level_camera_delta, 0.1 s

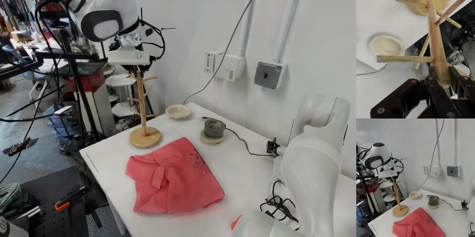R -163 255 751, -1 88 48, -100 -1 1, 24. Camera 598, 0 53 84, 100 0 0

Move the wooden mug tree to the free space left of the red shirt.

R496506496502501498476
